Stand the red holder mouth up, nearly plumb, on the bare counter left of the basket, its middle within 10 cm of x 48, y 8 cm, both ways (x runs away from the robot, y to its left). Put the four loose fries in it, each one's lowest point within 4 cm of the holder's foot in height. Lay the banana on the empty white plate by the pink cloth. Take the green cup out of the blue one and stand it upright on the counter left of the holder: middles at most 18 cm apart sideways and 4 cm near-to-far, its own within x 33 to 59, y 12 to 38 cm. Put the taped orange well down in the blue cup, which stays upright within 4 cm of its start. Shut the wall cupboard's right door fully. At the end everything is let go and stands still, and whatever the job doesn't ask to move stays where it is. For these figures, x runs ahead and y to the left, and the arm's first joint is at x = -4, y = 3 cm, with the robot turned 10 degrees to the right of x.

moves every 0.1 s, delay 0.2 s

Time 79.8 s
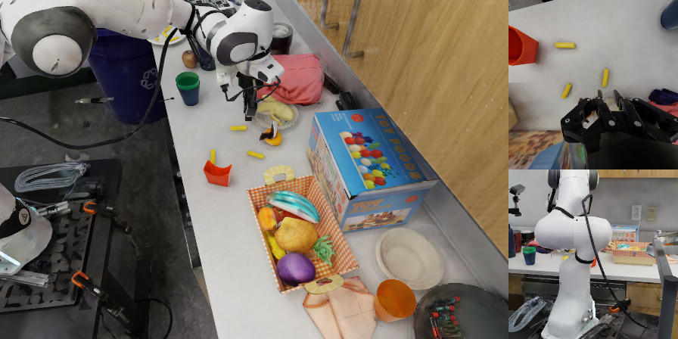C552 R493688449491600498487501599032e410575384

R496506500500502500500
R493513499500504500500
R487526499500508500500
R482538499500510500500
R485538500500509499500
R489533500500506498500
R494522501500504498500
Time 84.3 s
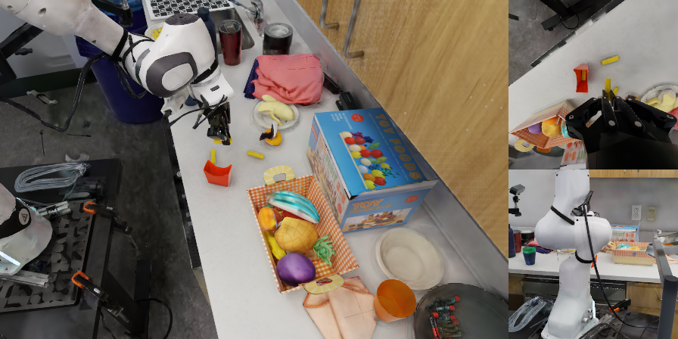C552 R479676409521598495521501598011e383545365

R494492479499502494490
R496493485499501495490
R498493489499500496490
R500494491499500496490
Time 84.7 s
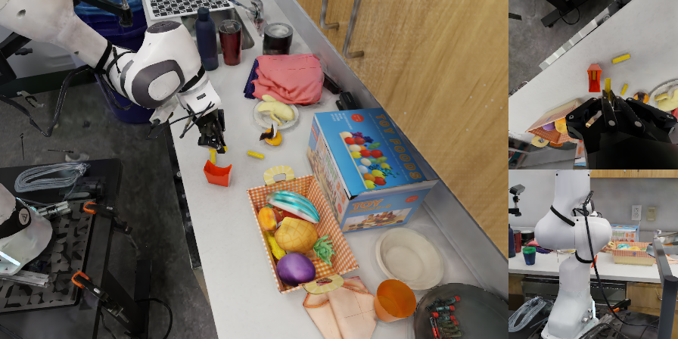C552 R477675402525596493525500597011e379542362

R501494492499500496490
R502495492498499497490
R502495492498499497490
R502494492498499497490
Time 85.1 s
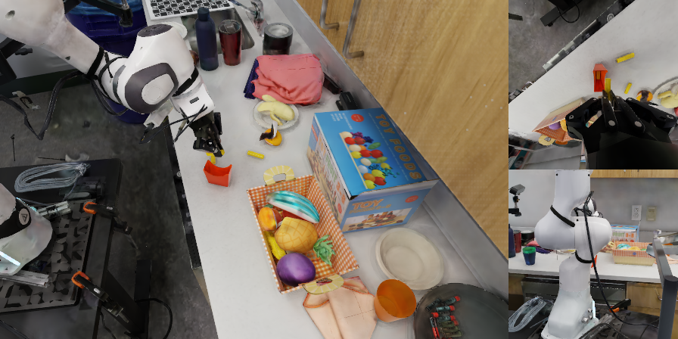C552 R475674398528596492527500596011e376541359

R503495495499499497490
R504495497499499497490
R505495500499498498490
R505496501498498498490
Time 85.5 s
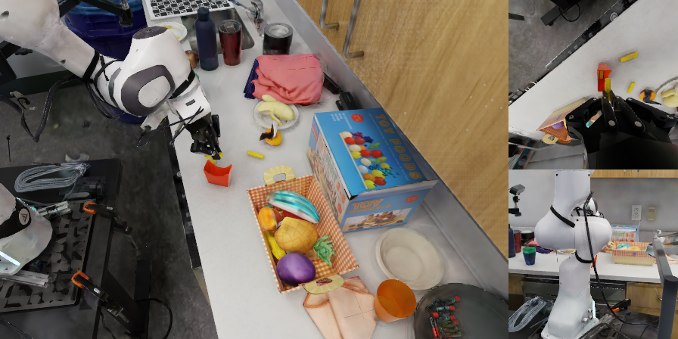C552 R474674395529595492528500596011e375541358

R506496501498498498490
R506496501498498498490
R506496501
R505497501
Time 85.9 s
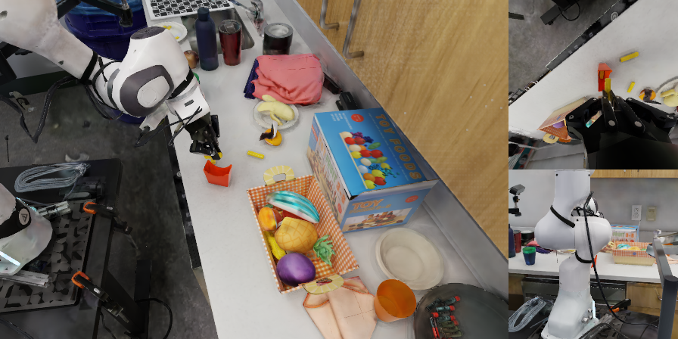C552 R474674395530595492528500596011e375540358

R505498501
R504499501
R503500500
R502501500
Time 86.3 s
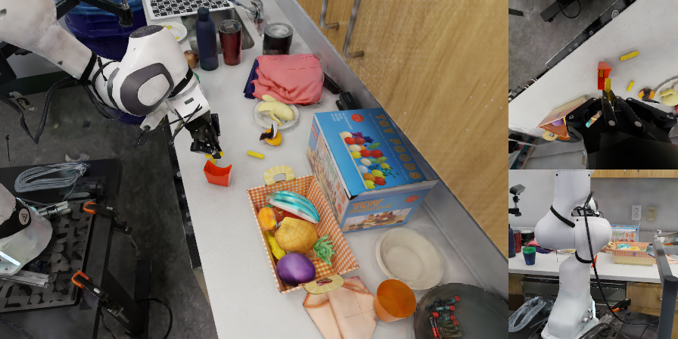C552 R474673395531595491527500596011e375540358

R501502500
R500502499
R500502499
R500502499
R500502499
R500502499
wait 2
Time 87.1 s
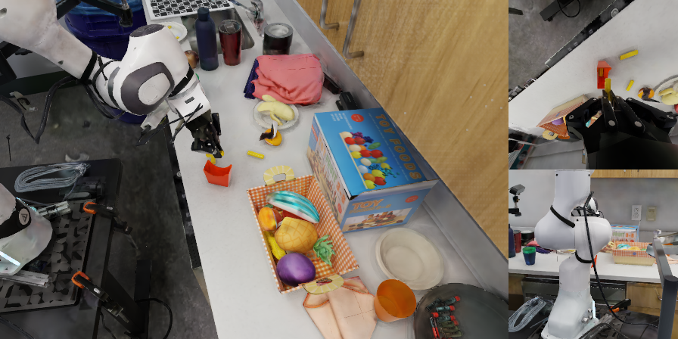C552 R475673395532594491526500596011e375540358

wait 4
R499506499500499500490
R498512498500497500490
R498522498500497500490
R498530499501497500490
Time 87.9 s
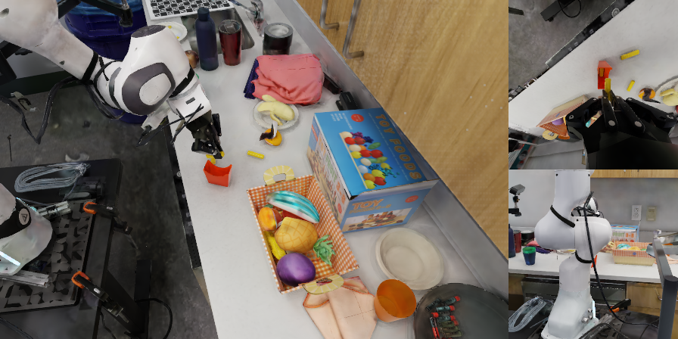C552 R475673395531595491526501596011e376541358

R499533501502498500490
R500533502503499500490
R501526503503499499490
R502518504
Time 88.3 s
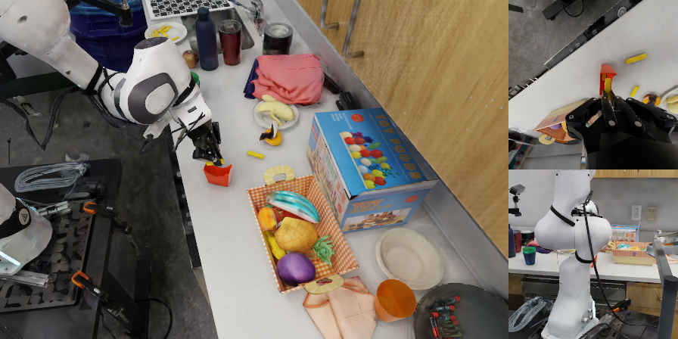C552 R474681394531595490524503597011e380542361

R503509504
R503503505
R502500505
R502499504
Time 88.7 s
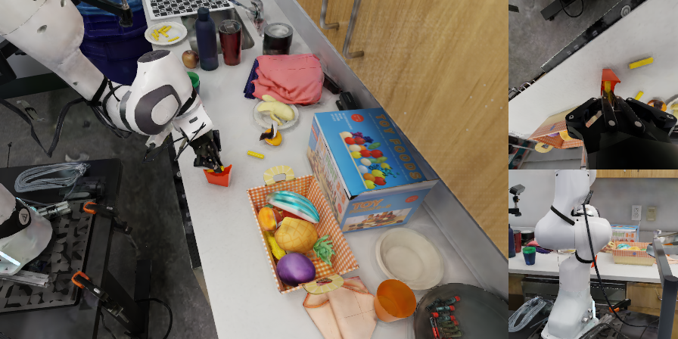C552 R474687394531595490524502597011e384545363

R501500504502499499516
R500500502502499500516
R499501502501500500516
R499501501501500500508
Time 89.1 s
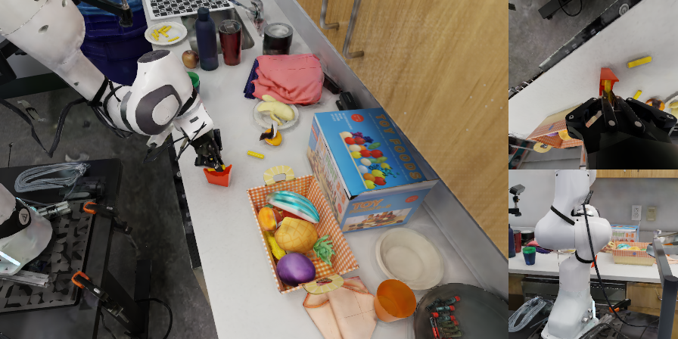C552 R475686395531595491524501597015e384545363

hold
hold
R498500499
R498500499
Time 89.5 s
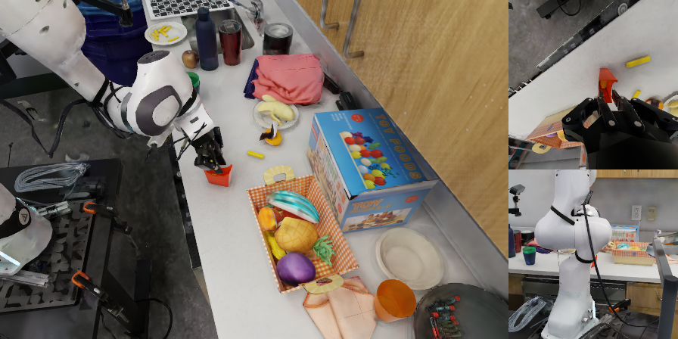C552 R475687395532594492523500597027e384545364

R498500499
R498500499
R498500500
R498492500
R499485500
R503473504500501501500
R507462508
R515469517500502504500
R524480524500502505500
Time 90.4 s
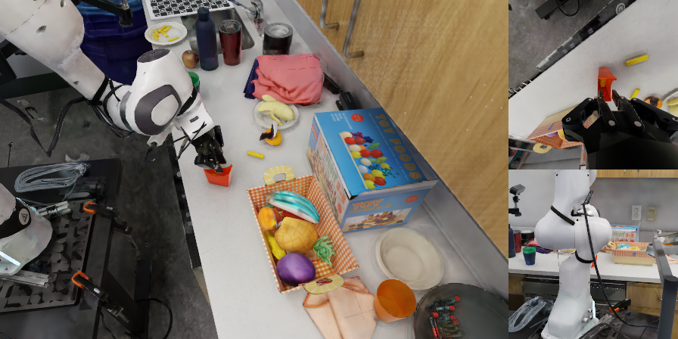C552 R476684396532595493525499597027e383544363

R528493527500503506500
R533505529499503507505
R537513531499503508505
R538516531499503508500
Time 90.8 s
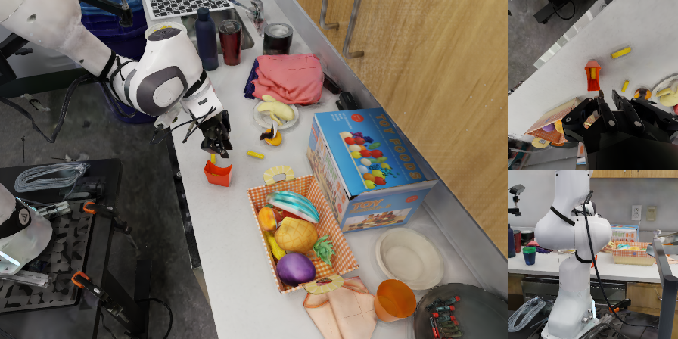C552 R481677402529596494528497596027e382544364

R537517530500503508500
R533516527500503507500
R528514523500502506500
R523511519500502506500
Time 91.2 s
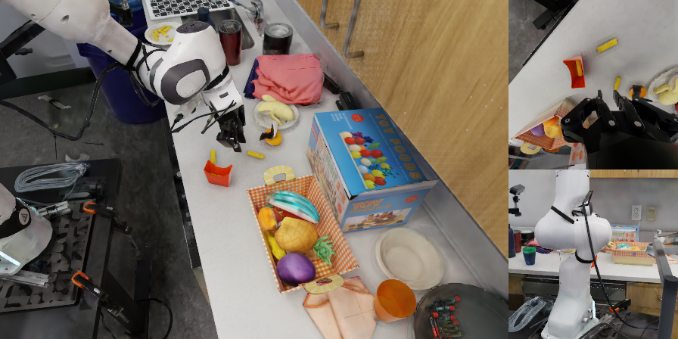C552 R489680410524597493532498595032e390550369

R519509516500501506500
R515506514500501505500
R513505512500500505500
R510505511500500504500
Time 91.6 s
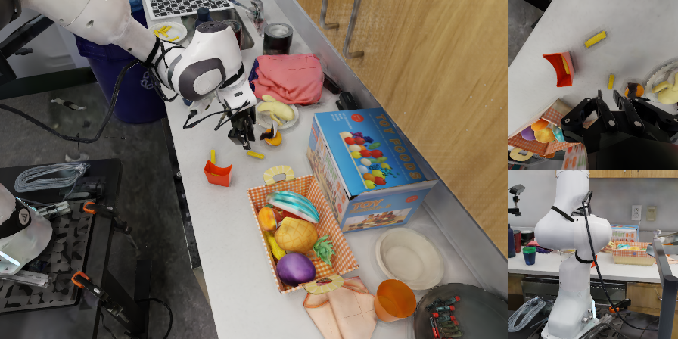C552 R495684415521598493535499594032e396555373

R509505510500500505500
R509506510501500505500
R508505509501500505500
R506504507501500504500
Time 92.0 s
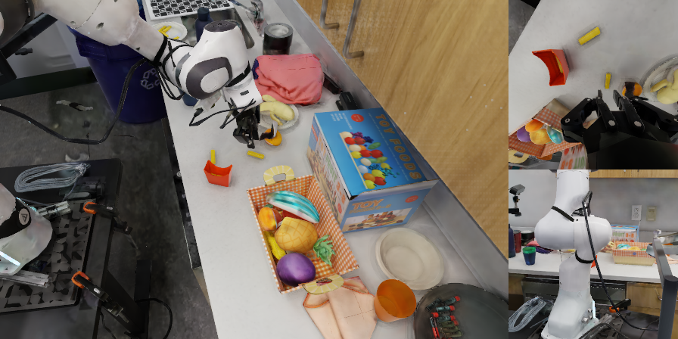C552 R498685417520598493536500593032e398557374

R504502505500499504500
R502501504500499503500
R501500504500499503500
R501500504500499503500
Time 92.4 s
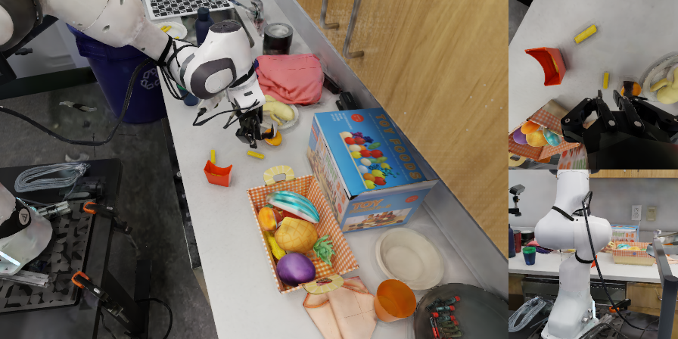C552 R499686418519598493537499593032e400559375

R501500503500499503500
R502500502
hold
hold
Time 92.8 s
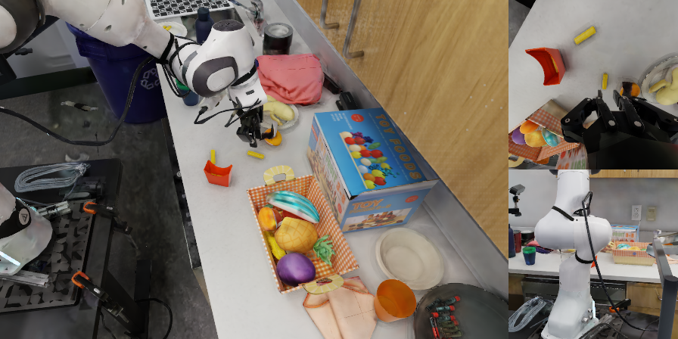C552 R499686419517598493536500593032e401559375

hold
hold
hold
hold
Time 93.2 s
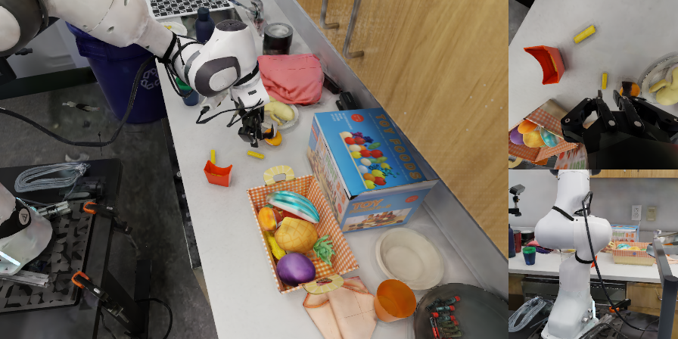C552 R500686419516599493536501593032e401560375

hold
R500500499501500502500
R502501498502500505500
R506503496504500511500
R511505495506500516500
R516508495508500519500
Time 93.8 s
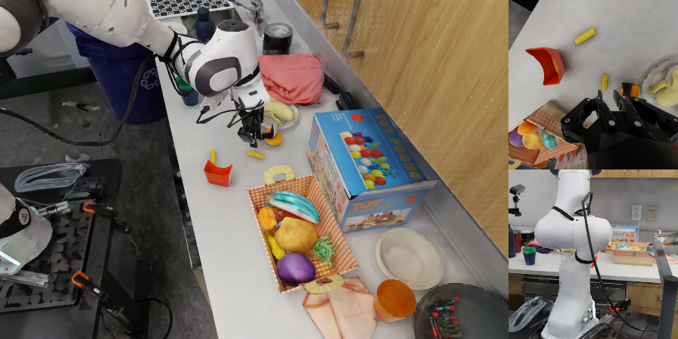C552 R499686419512599494536501593032e402561374

R520510495509500521500
R521512497509500522500
R522514498510501523500
R514521503508501518495
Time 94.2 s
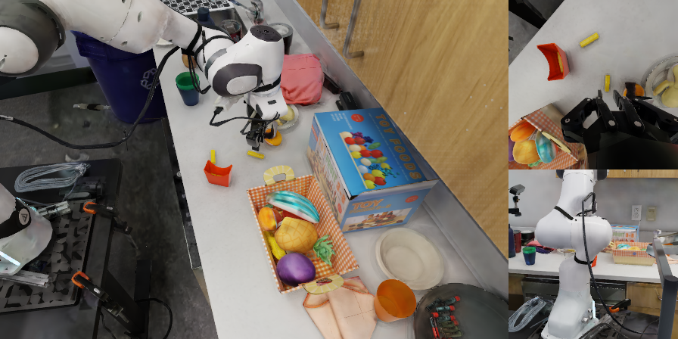C552 R501687417495600501536501593032e408564371

R506529507506501514495
R498534510503500508500
R493533512501500504500
R494526509
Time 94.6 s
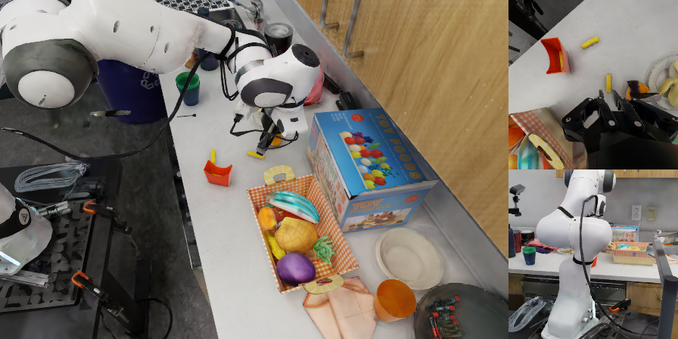C552 R503691415474596510537500593026e418577368

R498519506
R503512503
R505509502499501497500
R505507501499501497500
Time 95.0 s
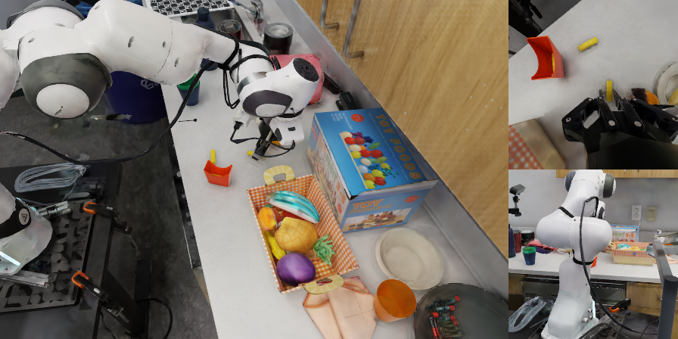C552 R500698418469595511536500593026e421582369

R505506501499501497500
R505506501499501497500
R505506501
R505506501
R503506500
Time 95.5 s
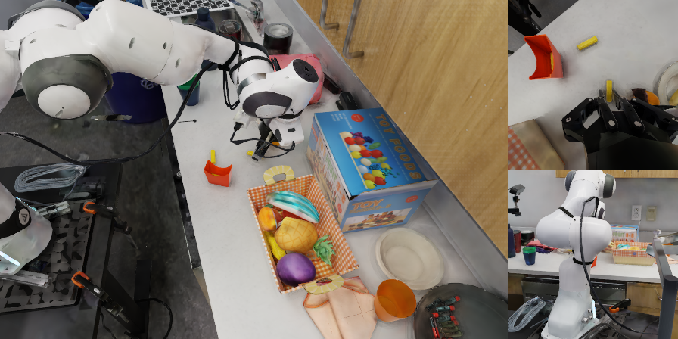C552 R500699418470595512536500593026e421582369

R501504499498501499473
R500502498498501499473
R500500497498501500477
R500499497499501500486
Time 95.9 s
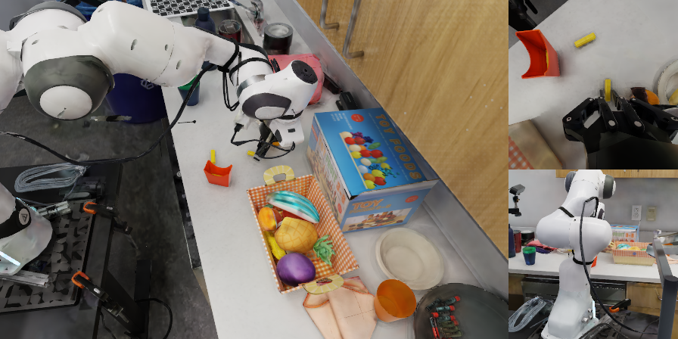C552 R501701419471595512536499593019e421583369

R500499497499501500488
R500499498499501500488
R500499498499500500488
R500499498
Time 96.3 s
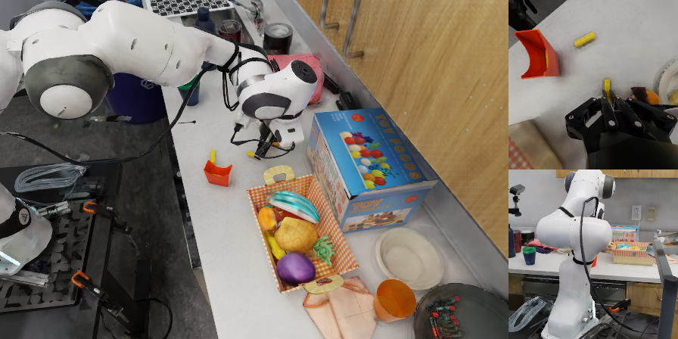C552 R501701419472595511536500593012e421583369

R500499498
hold
hold
R499491499
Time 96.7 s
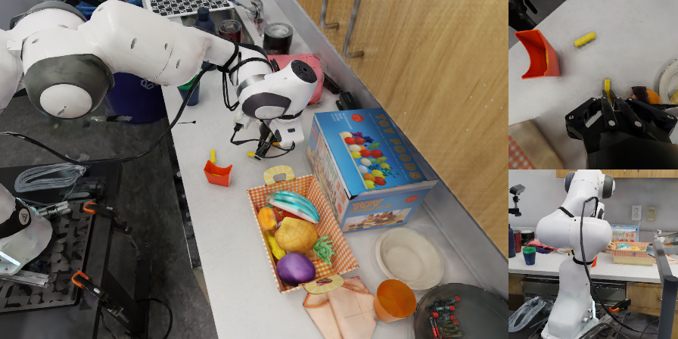C552 R501701418472595511537500593012e421582370

R499484500
R494465496499499497490
R489448492498498494490
R475440481495496488490
R462438472493495484490
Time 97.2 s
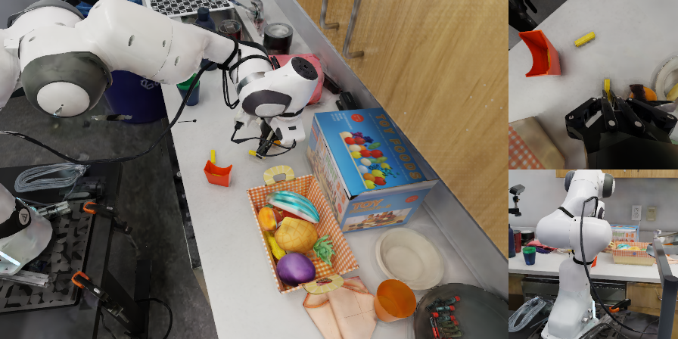C552 R502699418473596511537500593012e420582369

R452450466493495483490
R444461463493496484490
R444472462494496485490
R447481464495497486490
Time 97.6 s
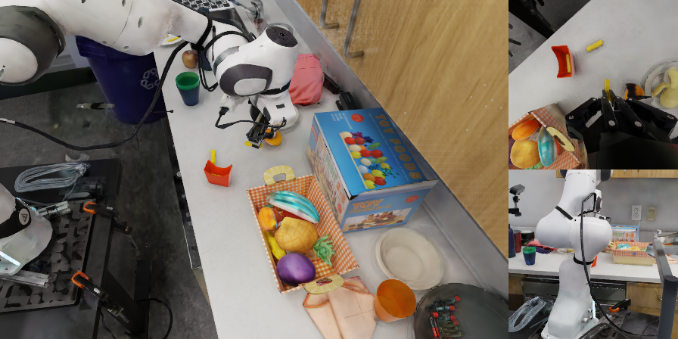C552 R498682413487599505533499594012e408563367

R453486469496497488490
R459488474497497490490
R466490479497497492490
R473491484498498493490
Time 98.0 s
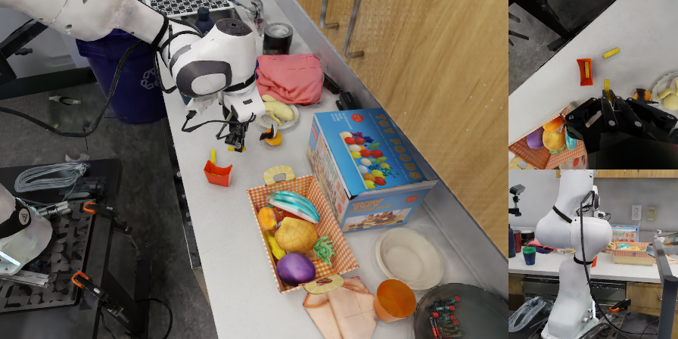C552 R487676403500600500530500595012e393550363

R479492488498498494490
R482493491498498495490
R485494493499498495490
R486494494499498495490
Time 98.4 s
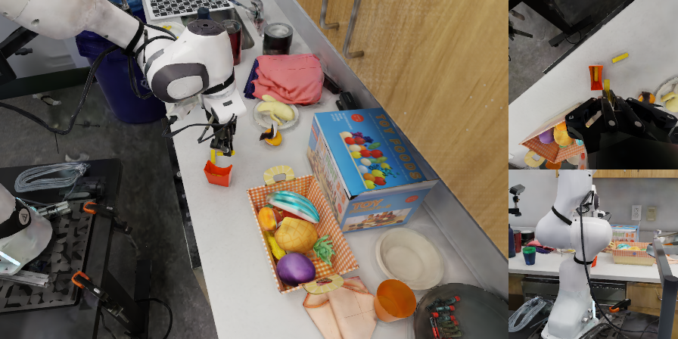C552 R480674399506600498529500596012e385545360

R487494494499498495490
R487494493499498496490
R489494495499499497490
R492495497499499497490
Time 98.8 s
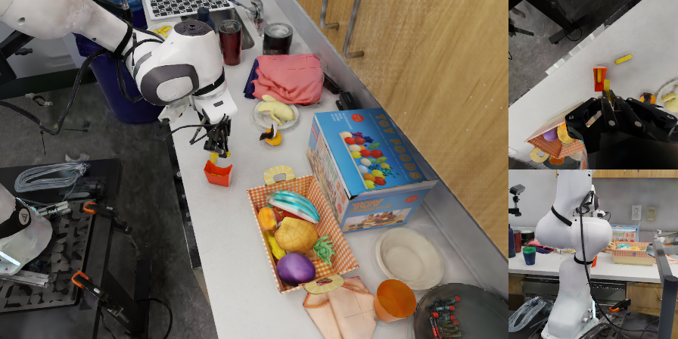C552 R478674397510599497528500596012e382543359

R494496499
R495497500
R496497501
R497497501
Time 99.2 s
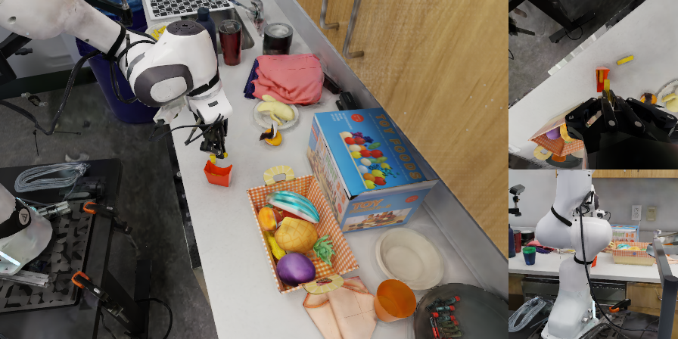C552 R476673396511599497528500596012e380542358

R497497501
R497498500
R498499500
hold
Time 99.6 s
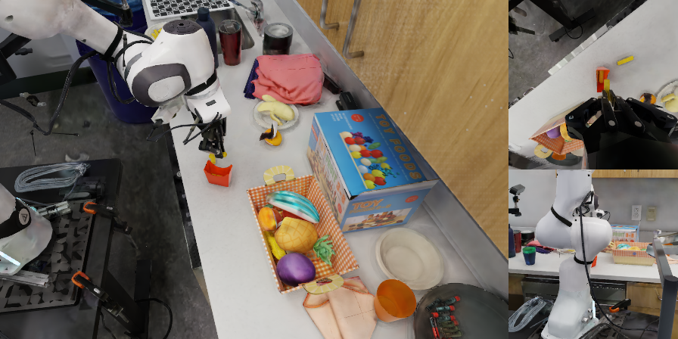C552 R476673396512599496527500596012e379542358

hold
hold
hold
R499507499500498501490
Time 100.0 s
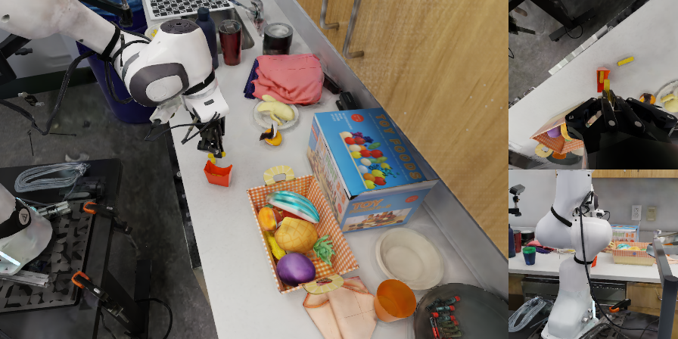C552 R475672395513599496527500596012e378541358

R497513497500497501490
R496523496500496501490
R497532495500496500490
R499536495500496500490
R502538495
R504531495
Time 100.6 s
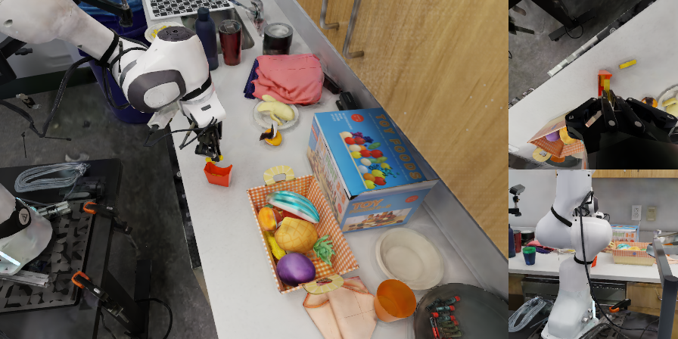C552 R473676395513599497526500597012e379542358

R506524495
R507516496
R507510496
R507506497
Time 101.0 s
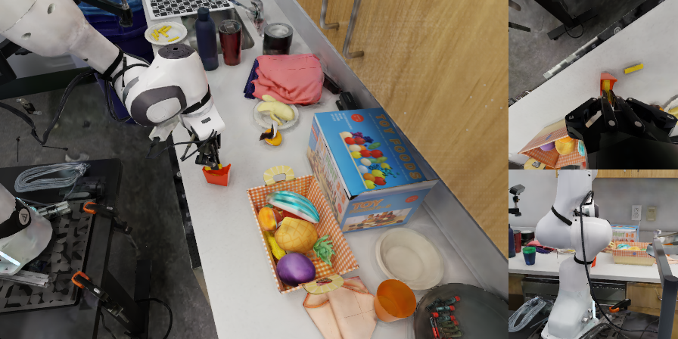C552 R472685395513599497523500597012e384544359

R507505497
R507505497500500501515
R507505497500500501515
R506504499500500501515
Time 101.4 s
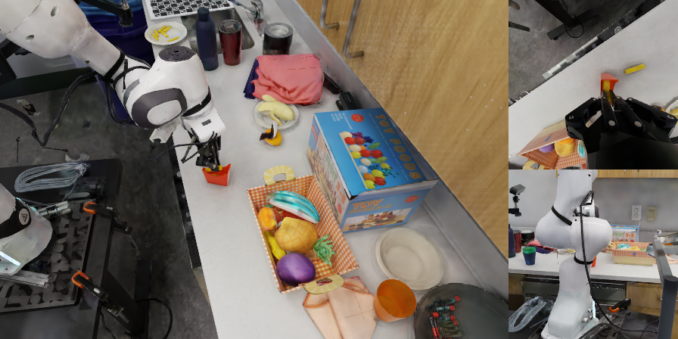C552 R472685394513599497523500597012e385544360

R505502500500500500507
R503501501
hold
hold
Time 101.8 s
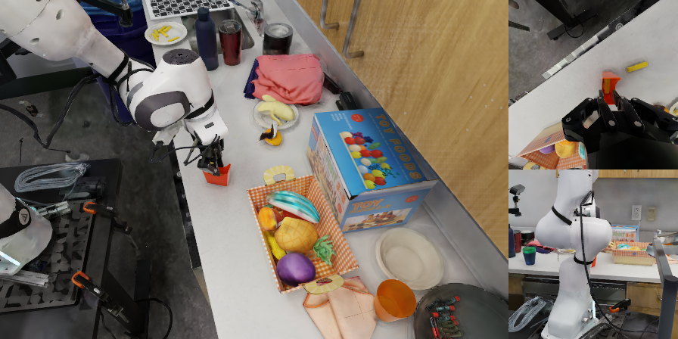C552 R473687393513599497524500597027e386545360

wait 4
R499489500
R499480500
R494466500501504502500
R487455499502509503500
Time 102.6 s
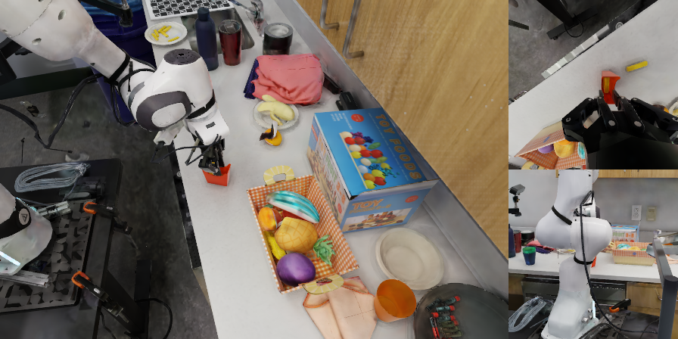C552 R474686394513599497524500597027e386545360

R478455499504516506500
R470459500506521507500
R463467502507525508500
R458474503508527508500
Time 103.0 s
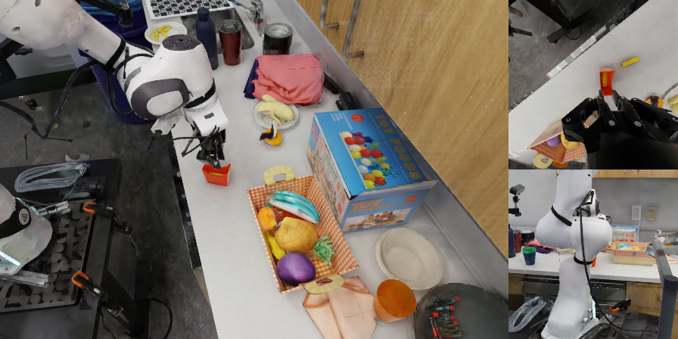C552 R474677393511599498532498595027e380542358

R455481506508528509500
R455486510508529509500
R460496515508529509505
R466505520508529509505
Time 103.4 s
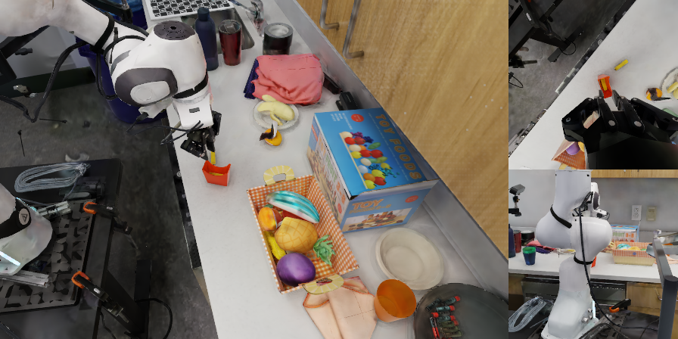C552 R467670394505600504554494584027e373539355

R476514522508529509500
R485521523507530509500
R495525522507530508500
R503530522508530508500
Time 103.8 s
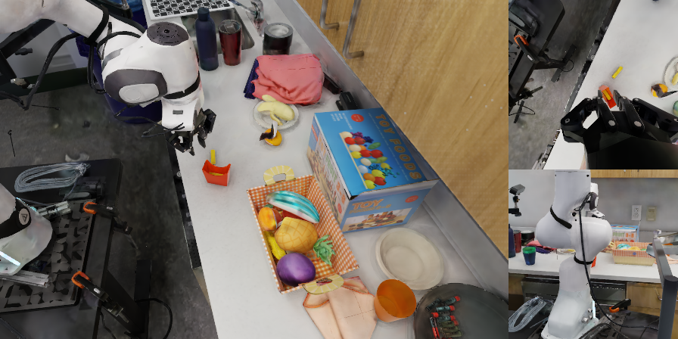C552 R460671399500599512574492566032e370539355

R508531521508529508500
R512529520507527508500
R512522518506522507500
R511518516505519506500
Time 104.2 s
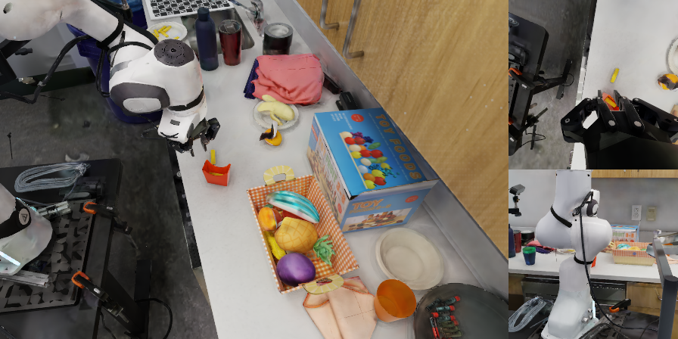C552 R460678403497598519590494544032e376541358

R510515515505517505500
R509512513504516504500
R507511512504514504500
R506510511504513504500
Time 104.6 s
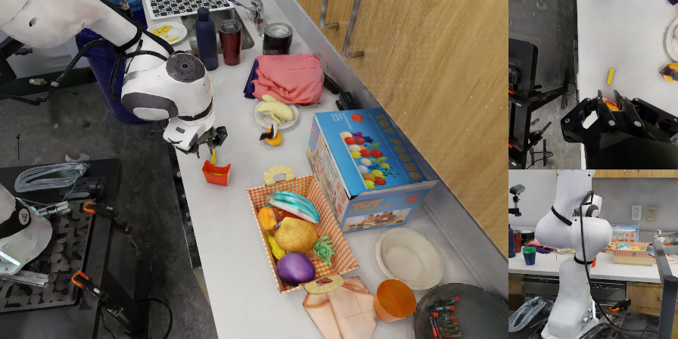C552 R464684406497597524596496528032e383544360

R504507510503510503500
R505507509503510503500
R505507509503510503500
R505507509503510504500
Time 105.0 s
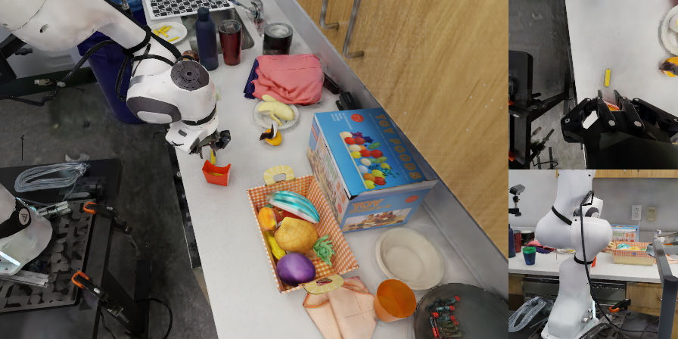C552 R465686408497596527598498519032e386545361

R503505508503508503500
R502503507502507503500
R500502506502505502500
R500501506502504502500
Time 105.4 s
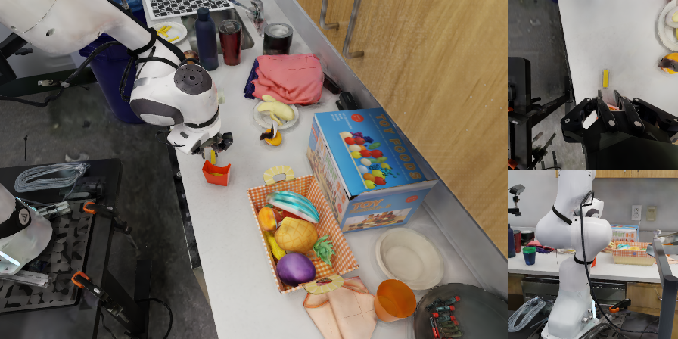C552 R467688408497596528599499514032e387546362

R499500506502504502500
R500500505501503501500
R500501503
hold
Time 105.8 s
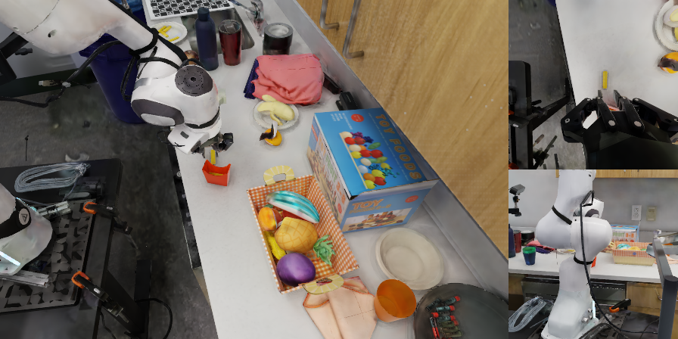C552 R467688409497595530599500511032e388547362

hold
hold
hold
hold
